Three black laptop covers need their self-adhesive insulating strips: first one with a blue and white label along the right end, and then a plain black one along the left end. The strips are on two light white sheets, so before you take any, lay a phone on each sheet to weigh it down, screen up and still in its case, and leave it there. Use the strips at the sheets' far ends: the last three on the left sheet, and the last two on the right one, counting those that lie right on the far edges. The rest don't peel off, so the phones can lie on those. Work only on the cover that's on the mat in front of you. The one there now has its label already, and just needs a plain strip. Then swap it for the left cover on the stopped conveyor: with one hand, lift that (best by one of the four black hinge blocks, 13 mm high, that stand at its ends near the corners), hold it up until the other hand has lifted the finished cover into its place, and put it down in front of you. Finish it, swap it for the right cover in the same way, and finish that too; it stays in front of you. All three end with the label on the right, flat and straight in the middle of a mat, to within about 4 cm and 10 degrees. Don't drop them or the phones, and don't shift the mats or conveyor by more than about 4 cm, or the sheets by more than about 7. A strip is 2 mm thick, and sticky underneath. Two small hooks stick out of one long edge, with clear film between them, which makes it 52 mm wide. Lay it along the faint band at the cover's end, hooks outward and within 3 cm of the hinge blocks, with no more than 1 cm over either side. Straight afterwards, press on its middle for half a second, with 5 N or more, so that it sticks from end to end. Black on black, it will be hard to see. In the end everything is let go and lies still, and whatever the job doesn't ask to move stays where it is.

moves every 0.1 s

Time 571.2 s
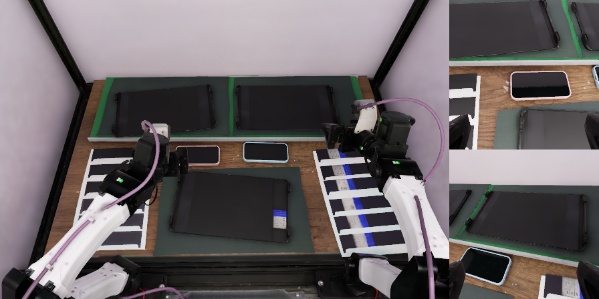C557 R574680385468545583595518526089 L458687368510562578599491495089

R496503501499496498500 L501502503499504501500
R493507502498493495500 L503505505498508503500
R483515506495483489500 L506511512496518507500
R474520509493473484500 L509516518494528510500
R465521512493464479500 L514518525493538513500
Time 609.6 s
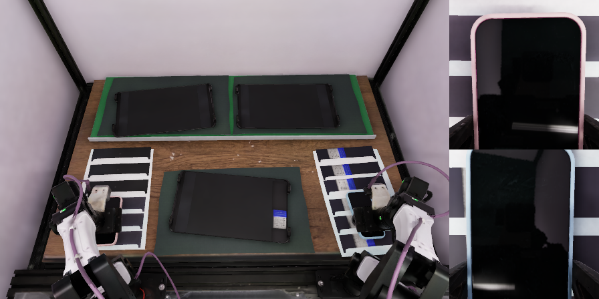C557 R602734336495595530600502508076 L409731334498594534600500505076

R506508508504500498490 L504522494
R504509505503500498490 L503519495
R503507501 L504515495
R501506499 L505514494
R501504498 L506512493
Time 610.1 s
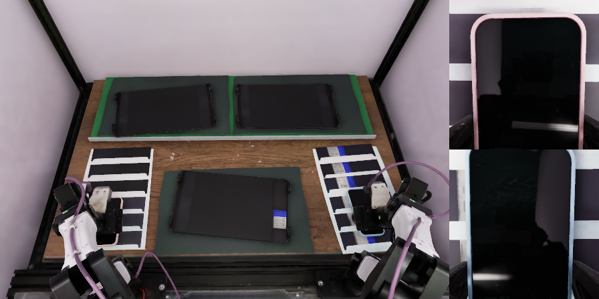C557 R603735338496594534600501509076 L409734335497594535600501505076

R500504497 L506512492
R500504497498500500514 L506513491498500498514
R500504497498500500512 L506513491498500498514
R500504497498500500511 L506511492498500498512
R501502498 L505507494
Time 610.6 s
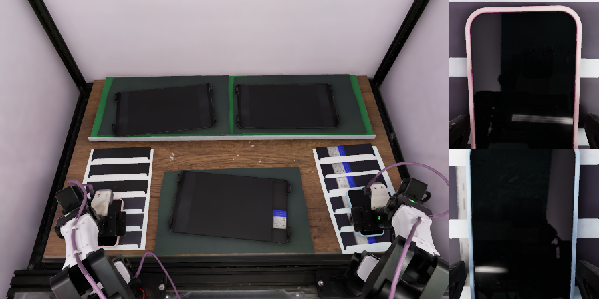C557 R603736338495594533600502509087 L410736333498594534600500505088

R502501499 L504503496
L503502497
R502495500 L503497497
R502490500 L503492497
R501478500 L503479498
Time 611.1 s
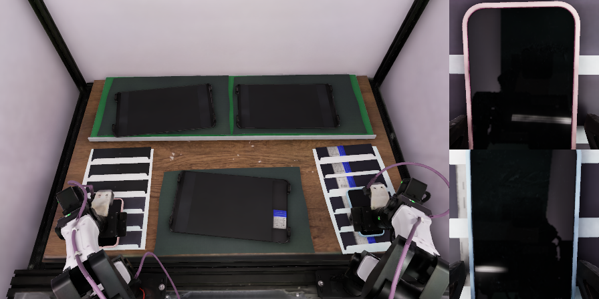C557 R602736338495594533600502509087 L410736333498594534600500505088

R501466500 L501466500499499498500
R497458501498502498500 L497458510498493497500
R491457500495503498500 L494456517497488494500
R479470495489506498460 L493468527494478490477
R471480492484509498460 L491479533491470486477
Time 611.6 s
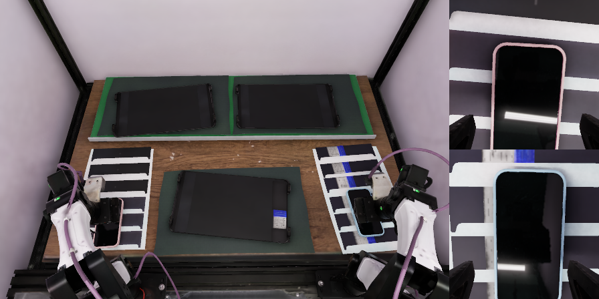C557 R599724340498595531600499510061 L409724339500595532599494516073

R469487489483512495460 L490486542490463486485
R473489488484516491483 L487487549490458487500
R478489489488518487489 L488485555490455489500
R481489490492519484500 L489485557490453490500
R484488492498519482500 L493486557490452491500
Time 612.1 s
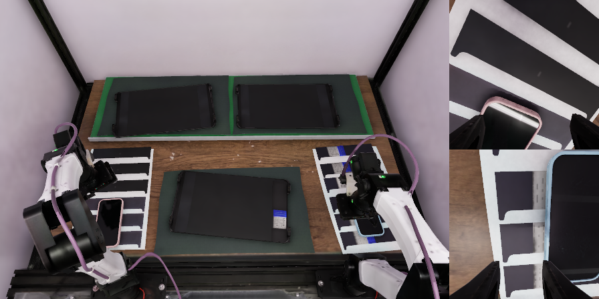C557 R585723337508599514599491506032 L405721360505598520579484559066

R486486493503519480500 L496487555489452492500
R486485496509518480500 L501488552488452494500
R487484498514517480500 L503488549487453495500
R486483500520515481500 L507489543487455497500
R485482502524513483500 L509490538487457498500
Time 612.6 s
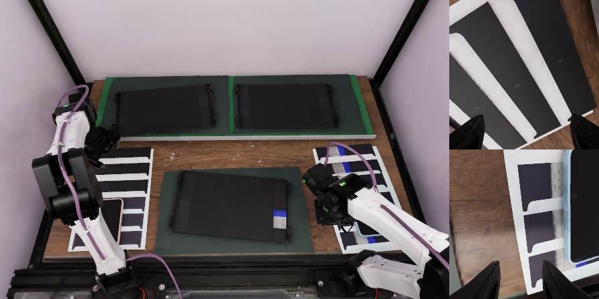C557 R574722334529594520596471497032 L406719385505599512539487591066

R482481503529511487500 L511491530487459499500
R480481504533509490500 L512492526487462500500
R477480503536507496500 L510500516488468501500
R475481502538505499500 L508506509489473502500
R472481499540502505500 L504512499490481502500
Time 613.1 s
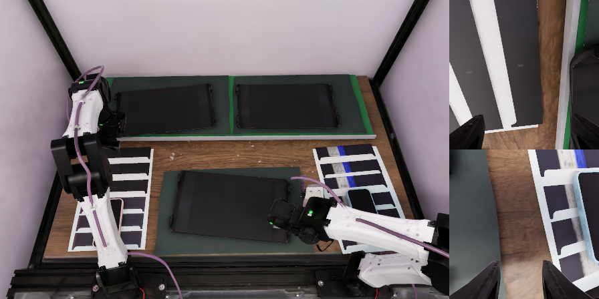C557 R560719332532580550594469488032 L411720398504600504503496600066

R471483496541499509500 L500513496493487503500
R470485493539496515500 L498507496495492503500
R468486493538495519500 L497502497497496504500
R472492496532496520500 L497502496497498503500
R477497499527496518500 L497502496497499503500
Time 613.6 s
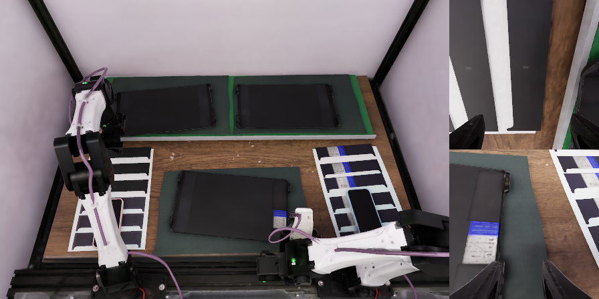C557 R547720326515561577599488490032 L411722397504600501494499600066

R487500503520499513500 L498502496497499503500
R492499506515499509500 L498502496497499503500
R494495506511500506500 L498502496497499503500
R497492506509499504500 L499502497497500502500
R498490505508499502500 L500501498
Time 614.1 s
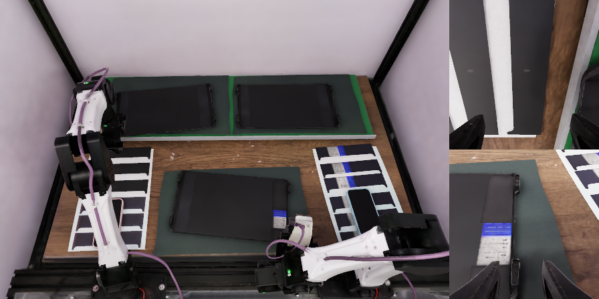C557 R545723326510556582599499488032 L411723397501600500494500600066

R500489505508498500500 L500500498
R501489505508498499500 L500497500
R501489505508498499500 L500495502
R501490505507498498500 L500494503
R502492504505499498500 L500496502
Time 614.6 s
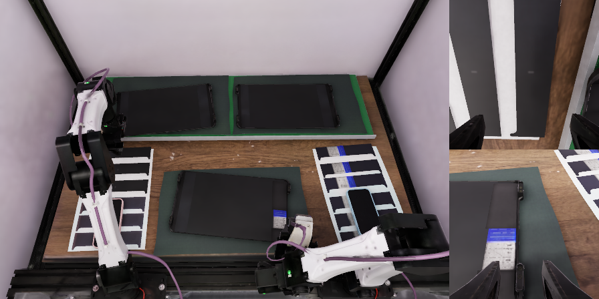C557 R544722326508552585599501489032 L410723396501600498494502600066

R503495502503499497500 L500498501
R503497501502499498500
R502499500
hold
hold
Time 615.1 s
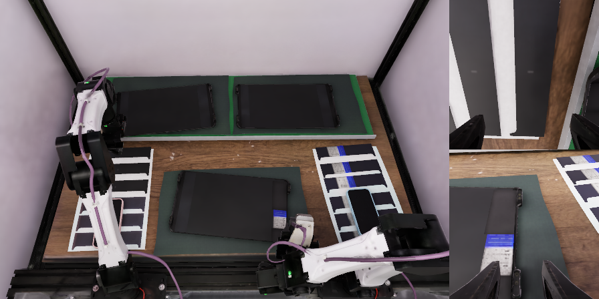C557 R545721327509549586600499490032 L410723396501600498494502600066

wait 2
L499503501
L498507501
L496517501501501500500
L494528501
L494536499
L495539500500502499500
L495535501
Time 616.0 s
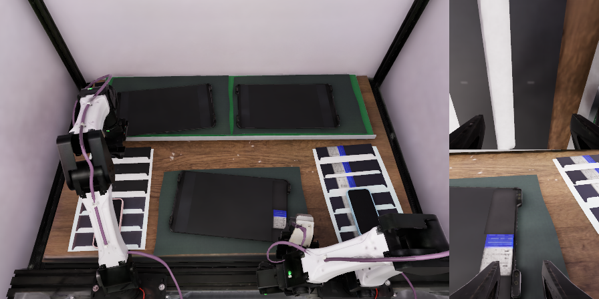C557 R545721327509549587600499490032 L410729397501600499495501600066

L495532501
L496528499
L496523497
L496520496
L497518495
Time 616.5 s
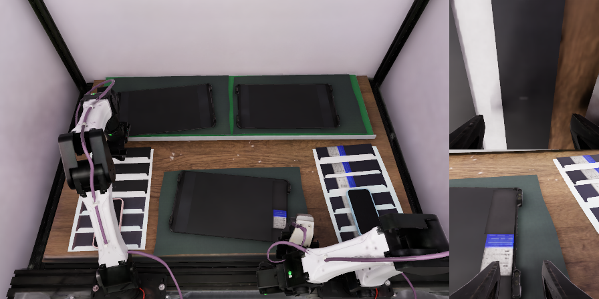C557 R545720327509549586600499491032 L410734398500600501496499600066

L497516494
L497515494
L497515493497500499500
L497515492497500499500
L497515492497500499500
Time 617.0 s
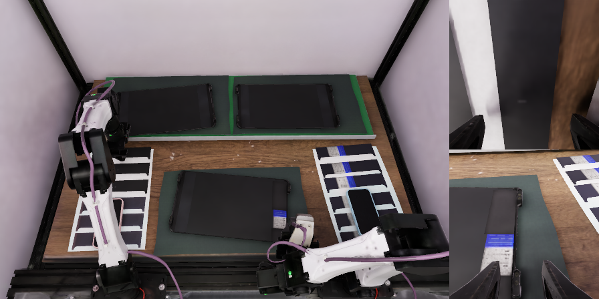C557 R545720327509549586600499491032 L410736398500600501496499600066

L497513493497500499500
L498508497
L499507498
L499506497
L499506497
L499506497
L499506498499500500483
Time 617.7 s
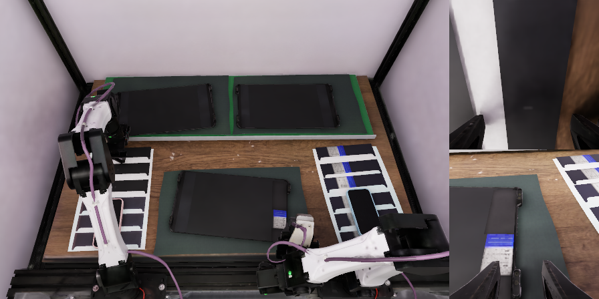C557 R545721327509550586600499490032 L410737397501600499496501600063

L499506498499500500483
L499506500500500500489
L499506501
L499506501
L499506501
L499506501500500500493
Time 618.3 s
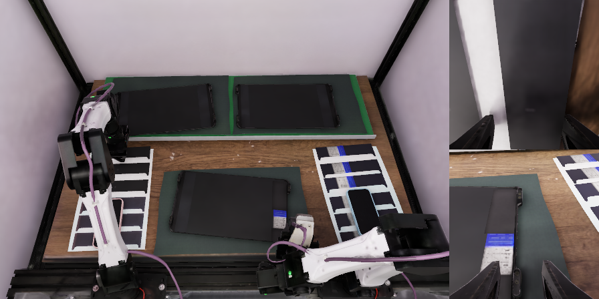C557 R545721327509550586600500490032 L410737396501600499496501600051

L499506501500500500493
L499506501500500500494
L499506501500500500504
L499506501
L499502501
L499498501
L499488501
L499478501
L499463502
L499449502
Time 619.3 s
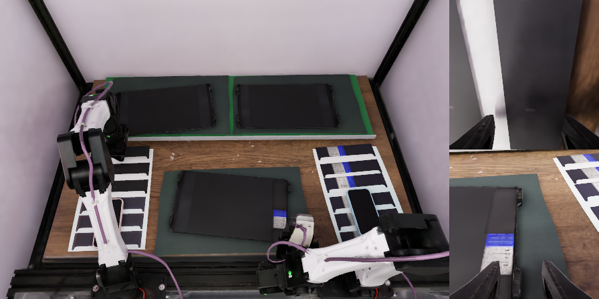C557 R545721327509550586600500490032 L409734397502600498496502600050

L509442500501505501500
L519443496501510501500
L541454486500522501500
L559458482501532501500
L575460476504543501500
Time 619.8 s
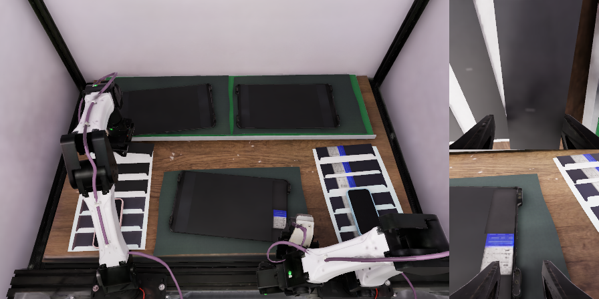C557 R545721327509550586600500490032 L418726394502600494515506599050

L581462470505549500500
L577467464506551500500
L572471465508552499500
L567475461508553499500
L563476458508554498500
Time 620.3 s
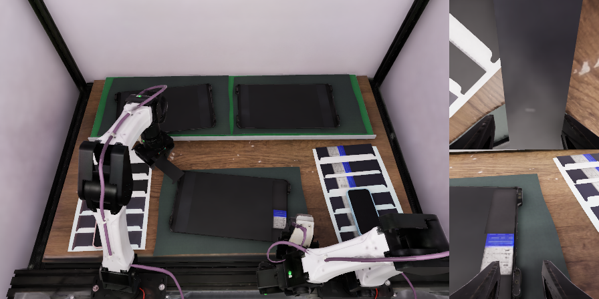C557 R545721327509550586600500490032 L447722377499600492571506570050

L558477454508554497500
L553477450508554497500
L545480450507552497500
L540483451507549496500
L529490463507539496500
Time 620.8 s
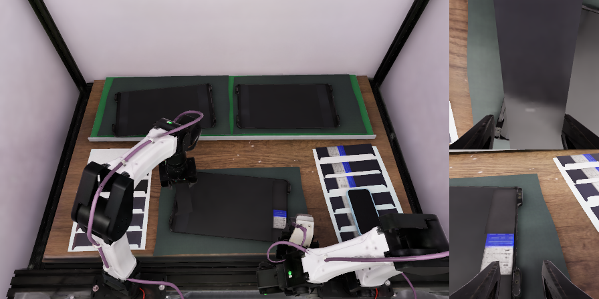C557 R545721327509550586600500490032 L464721355497600493599504513050

L521497473506530496500
L514498488506518496500
L510498498506511496500
L509493503506505496500
L509489503506504496500
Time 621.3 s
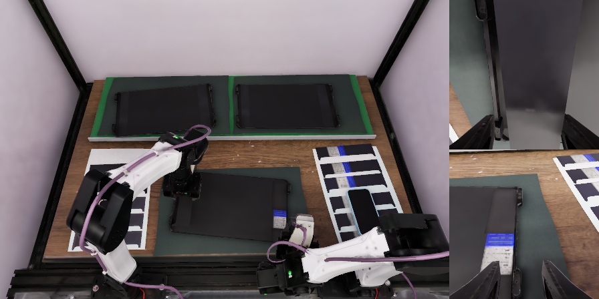C557 R545721327509550586600500490032 L467724350497600494600503494050

L508487502505502496500
L507487501505502497500
L507487500504502497500
L507487500504502497500
L506488500504501497500
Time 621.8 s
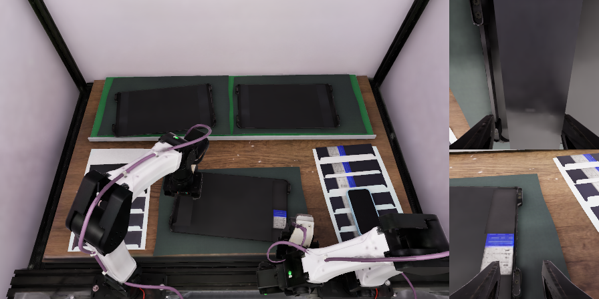C557 R545721327509550586600500490032 L468723350498600496600502492050

L505490500503501498500
L503494500
L501498500
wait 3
L501504502
L500508502
L500518502
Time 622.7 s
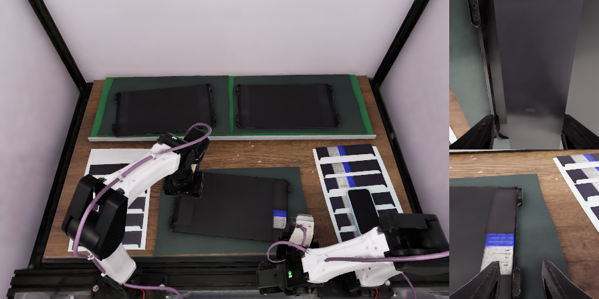C557 R545721327509550586600500490032 L469721350500600499600500491050

L499528501
L498536500
L498540499
L499534501
L499528502
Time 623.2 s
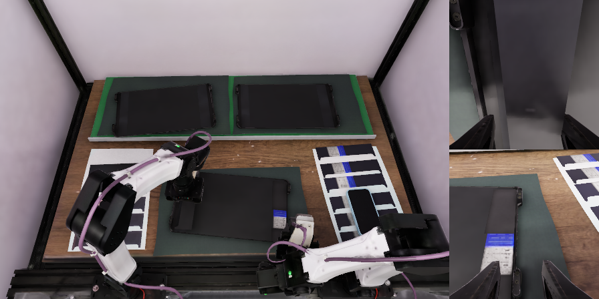C557 R545721327509550586600500490032 L468731350499600499600501491050

L500520502
L499516501
L498514498
L497512497
L496512496
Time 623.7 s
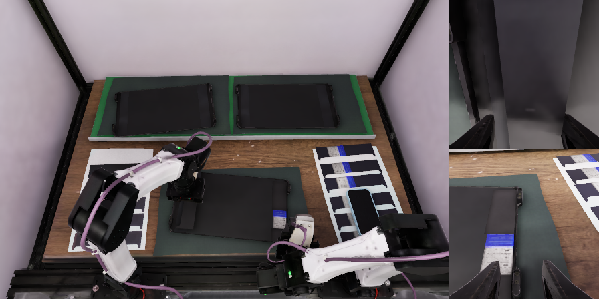C557 R545721327509550586600500490032 L469732351501600501600499491050

L496511496
L496511495498499501514
L496510496498499501509
L498506498499499501507
hold
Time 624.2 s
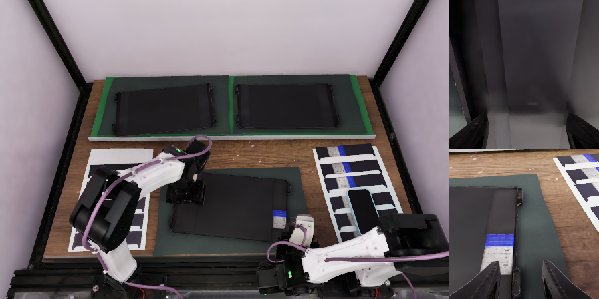C557 R545721327509550586600500490032 L468735350500600499600500491059

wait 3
L500491500
L500481500
L500477500
L501473502
L502477503501500499460
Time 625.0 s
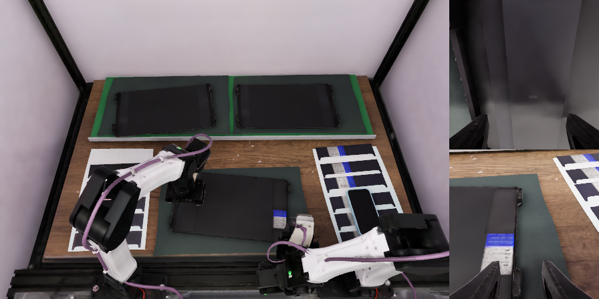C557 R545721327509550586600500490032 L468733349499600497600501492052

L502481502502500499460
L502488501502500499464
L503492501502501498488
L502498502503500498494
L502504502
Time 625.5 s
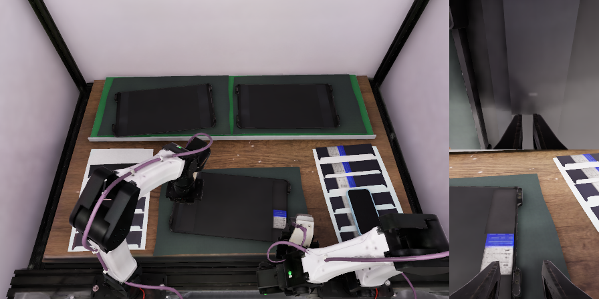C557 R545721327509550586600500490032 L468733349499600497600501492008

L501510501
L501512500
L502513501
L502516501
L502515501
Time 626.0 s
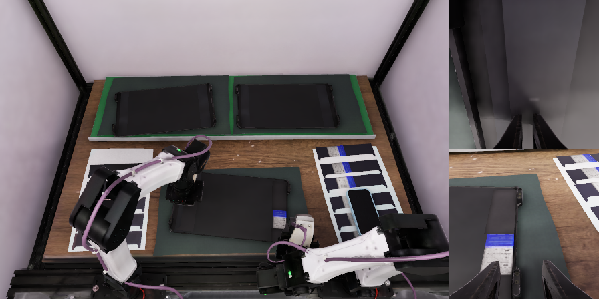C557 R545721327509550586600500490032 L468735349499600498600501492008

L502515501
L502515501
L502515501
L502515501
L502515501
L502515501
L502515501
L502515501
L502515501
L502515501
L502515501
L502515501
L502515501
L502510501
L502505501
L502492501
L502478501
L502462501
L502447502
L500439510503500498500
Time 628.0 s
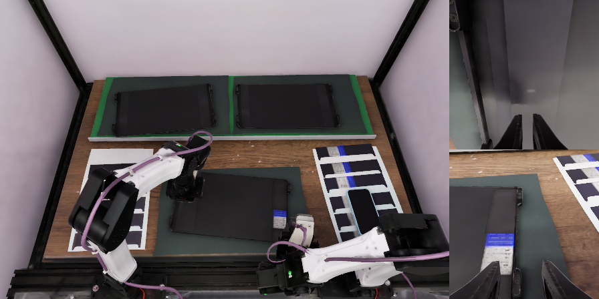C557 R545721327509550586600500490032 L469729350499600498600501492008

L496437514504500497500
L487448529506498496525
L478458543508497496525
L468469557511497495516
L464478565513498495500
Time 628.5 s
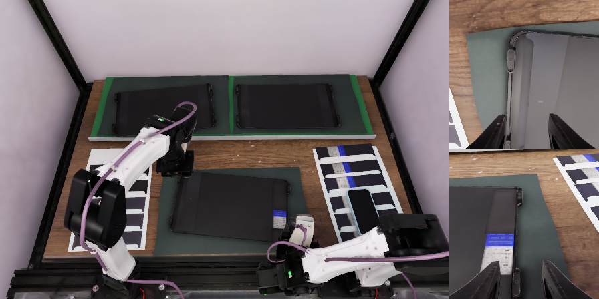C557 R545721327509550586600500490032 L462715365503600507600497500032

L458484567514499496500
L456484570516499497500
L453480570519500498500
L450477569520501499500
L444477564520501500500
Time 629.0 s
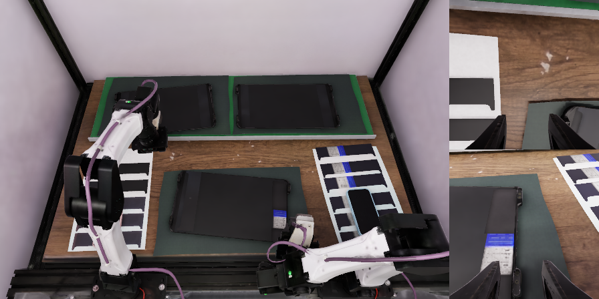C557 R545721327509550586600500490032 L441715388504598520600495508032

L440477562520501501500
L435477557520500503500
L432476553520500504500
L433477547520501506500
L434477543519501507500
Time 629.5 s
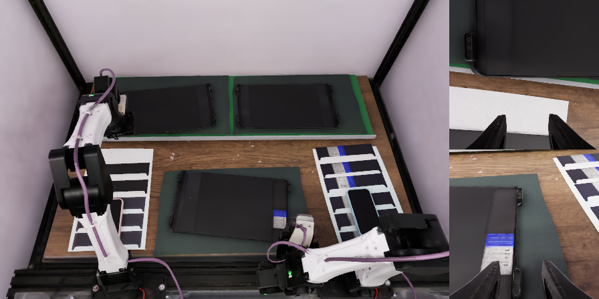C557 R545721327509550586600500490032 L414714404498594535599496515032

L447484535517502506500
L459489531515503506500
L478492524512504504500
L490493519510504503500
L497491514508504502500
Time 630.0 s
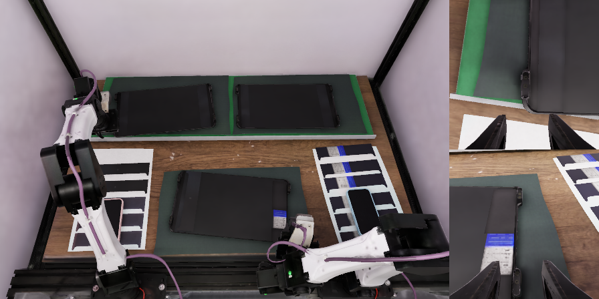C557 R545721327509550586600500490032 L402716411494590544599499516032

L499491510506503501500
L500492507505503501500
L500492505504503501500
L500493505504503501500
L500492504504503501500
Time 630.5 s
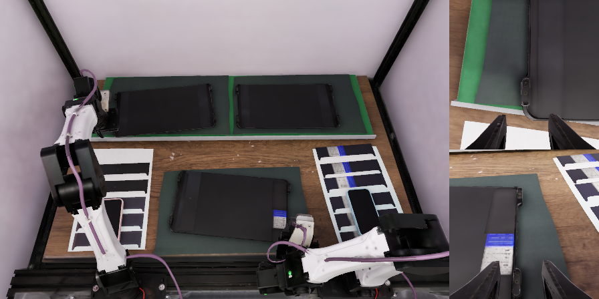C557 R545721327509550586600500490032 L401716412494589546599500514032

L500492504503502500500
L500493502
L499493501
L498493501
L498493501
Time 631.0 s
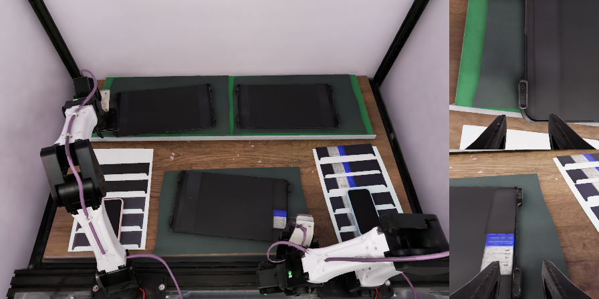C557 R545721327509550586600500490032 L402716412495588547599499512032

L498493501
L499494501
L500494501
L500494501
L500494501
L500494501
L500494501
L500494501
L500494501
L500495501
L500496501
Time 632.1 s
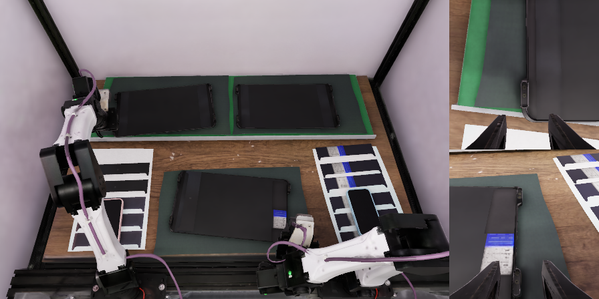C557 R545721327509550586600500490032 L401715412495588547599499513032

L500497501
hold
hold
hold
hold
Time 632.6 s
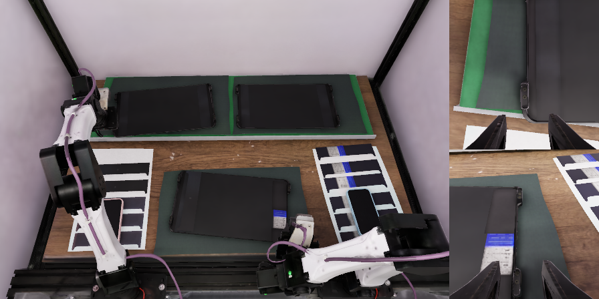C557 R545721327509550586600500490032 L401714413495587548599499513032

hold
R499504499 L499504502
R498508498 L498506506
R497518497 L497513510
R496527496 L496523512
R497531496 L497537510
R497530497 L497548509496500499500
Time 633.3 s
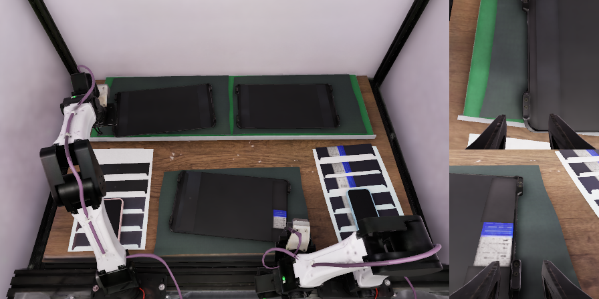C557 R544727326510549587600496491032 L400713416494586551599500513032

R497524498499502504500 L497549506496500499500
R497518499499502504500 L498546503497500500500
R497512499498501504500 L499542499497500499500
R499508499498501503500 L500540496496500499500
R500506499 L500537496495500499500
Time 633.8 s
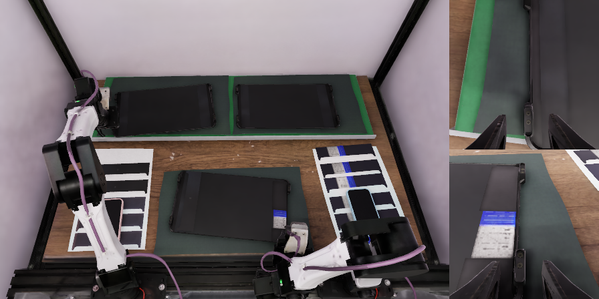C557 R544732326509549587600499491032 L400718418493585552599500512032

R500504499 L501535496495500499500
R501504499 L501534495494499499500
R501504500 L501535494493500499500
R501503500 L501536493493500498500
R502502500 L501536493493500498500
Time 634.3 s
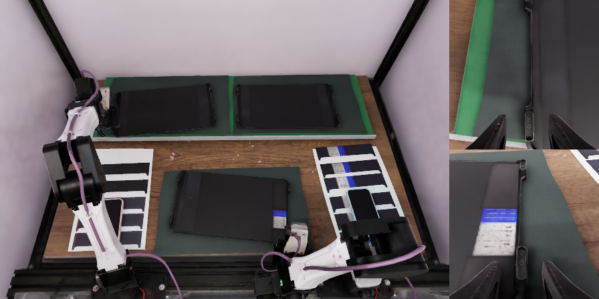C557 R543733325508550586600500491032 L400720419493585552599500512032

L501532493494500499500
L501521494496500499500
L500506499
L499498501
L500498501
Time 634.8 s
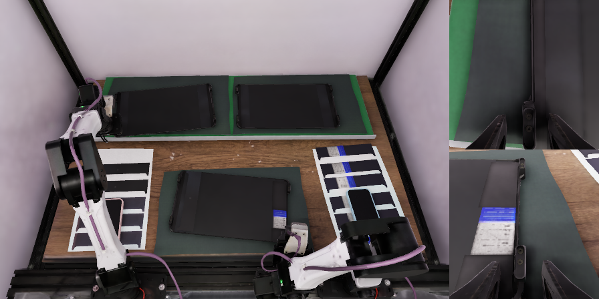C557 R544733325508551586600500490032 L400727417495587548599499513032

hold
L500498500
L500498500
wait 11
R500500500501500499467 L500499500500500500469
R500500500501500499467 L500498500500500500469
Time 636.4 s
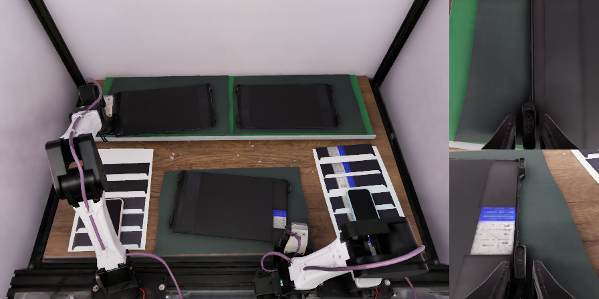C557 R544733325509551586600499490013 L400727417495587548599499512014

R500500500501500500483 L500498500500500500483
R500500500500500500491 L499499500500499500492
R500500500500500500491 L499499500500499500492
R500500500500500500491 L499499500500500500492
L500495500500500499492
L500491500500500497492
L500480500500500494492
L500469499500500490492
L501455498501500489492
